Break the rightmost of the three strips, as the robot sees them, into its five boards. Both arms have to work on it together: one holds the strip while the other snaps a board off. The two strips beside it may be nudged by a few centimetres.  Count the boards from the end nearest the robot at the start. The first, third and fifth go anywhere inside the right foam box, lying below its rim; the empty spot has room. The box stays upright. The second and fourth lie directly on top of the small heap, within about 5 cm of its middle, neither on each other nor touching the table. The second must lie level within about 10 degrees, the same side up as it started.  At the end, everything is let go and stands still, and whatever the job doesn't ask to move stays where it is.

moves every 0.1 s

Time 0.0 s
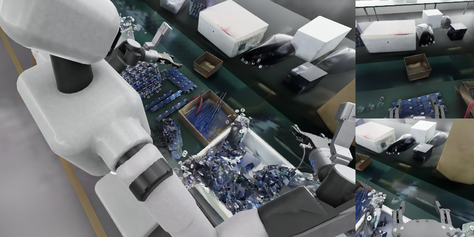C559 R609631319536557574590500457070e525637240 L502664437568559544554501416070e393656371

R490503502500500501460 L499504485495501504467
R481506503500500503460 L498509470491503508467
R485505502500500502471 L501503477494503505477
R482506503500499503490e490498488 L498503481496503506494
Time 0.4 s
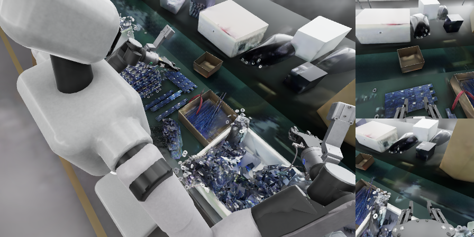C559 R603632320534558574590503457031e522639240 L501667428564568536552497414038e393655375

R474508505500499504500e486498486 L496507472492503509500
R474511502498499504500 L496508472493503509500
R473510503499499504500 L494508470493503510500e500490528
R471509505500500504500 L494509467493502511500e507494520
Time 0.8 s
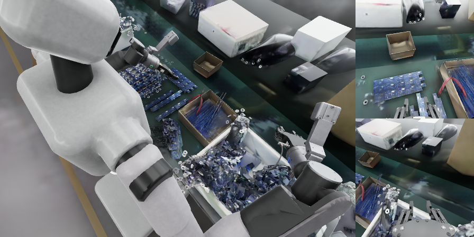C559 R593636321530560574590507458031e517639236 L499671416555580525550492414038e391650387

R472508505501500504500 L495507472494502509500
R473508505500499504500e484503493 L495508470493501509500
R472509505500499505500e485496486 L492509468493500510500e496441584
R472510503499499504500 L486510476497501512500
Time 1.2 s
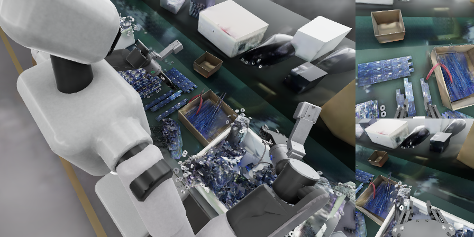C559 R582638324525561575590513459031e511640233 L496675402544589514551488415038e394638406

R473511502499500504500 L486509477498501512500
R472511503499500504500 L487510473497500511500e529444548
R472511502498499504500 L487509476498500511500
R473510503499499504500 L487509475497499511500
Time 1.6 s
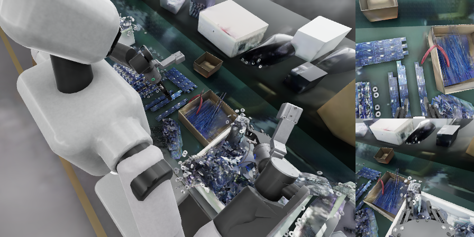C559 R571642326522562575589518459031e505636227 L490680389529595508554490416038e403619423

R476509502499499503500 L489508476497498510500
R478508502499499503500e489494491 L490507481499499508500
R483506502500500503500e492493491 L492506485499500507500
R490504501 L496503491499500504500
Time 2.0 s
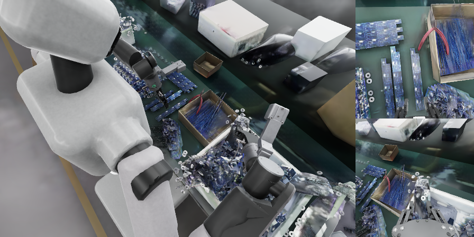C559 R563644327519563575589521460031e501634224 L487682381518598505556493418038e414611427

R493503500 L497503493500499503500
R493502501500500501500e499491492 L495504492499499504500e515490503
R493502501e500488490 L495504492499500504500
R494504499 L498502494
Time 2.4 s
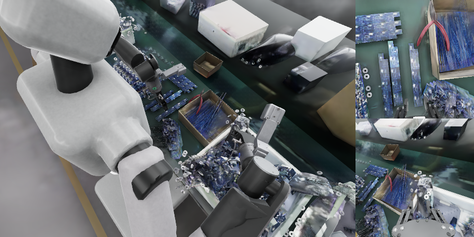C559 R561645327518563575589523460031e500632221 L485684378514599503558495418038e418608428

R495503500499499501500 L497502494500499502500
R496501500e503488492 L496503494499499503500e511491502
R496501500e503485490 L497503495e511490502
R497503499 L498502497500500502500
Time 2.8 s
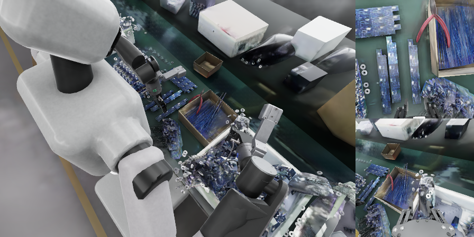C559 R559645328517564575589523460031e500628219 L484685376511599502559496419038e421606428

R496503500 L498502496
R498501500e502490494 L499501498
Re503490494
R500502499
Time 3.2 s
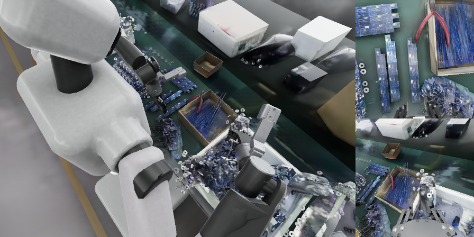C559 R559646328517564575589523460031e500626217 L484685375510599502559496419038e423606428

hold
hold
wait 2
L505507503503499498500
L509514507505497496500
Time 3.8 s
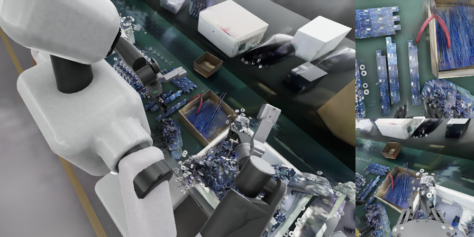C559 R559646328517564575589523460031e501625217 L485686377512599506560497420038e424607428

L509518506506497496500
Re505481490 L509519506506497497500
Re506476488 L506517503503498498500e512500498
R499504497 L502515502e509496500
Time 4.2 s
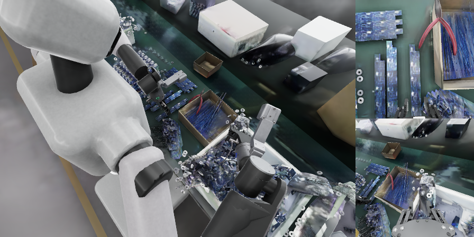C559 R559646327517564575589523460031e502621214 L488693378516598512563499422038e427609427

L501512502
R500498501e504484493 L501512501
Re505479491 L501512500
R499502499 L500513500
